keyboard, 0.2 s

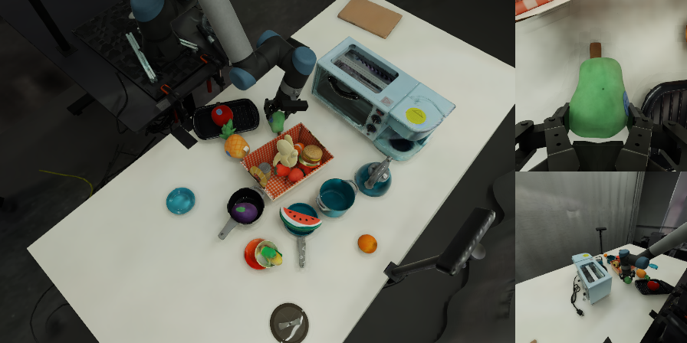R 76 1013 748, -24 97 -4, -95 -24 -19, 55. Camera 1066, 0 89 45, 100 0 0

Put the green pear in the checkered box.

> d3 r11 w1 x40
